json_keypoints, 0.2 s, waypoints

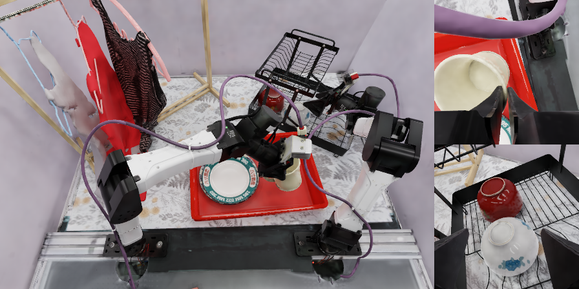R 500 -328 135, 71 70 -8, 67 -70 -27, 91. L 152 -152 214, -23 -79 -57, -97 21 10, 6. Camera -128 22 850, 52 2 -86, 0 -100 -3
{"right": {"points": [415.7, -412.1, 143.8, 463.2, -288.7, 149.4, 537.4, -366.3, 119.7]}, "left": {"points": [178.6, -56.3, 282.2, 138.9, -148.8, 215.5, 164.3, -154.2, 213.0]}}

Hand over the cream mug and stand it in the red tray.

{"right": {"points": [411.6, -410.7, 122.1, 462.5, -288.7, 125.7, 530.1, -366.3, 83.4]}, "left": {"points": [172.0, -84.0, 293.9, 142.1, -163.4, 208.5, 161.1, -169.6, 210.0]}}
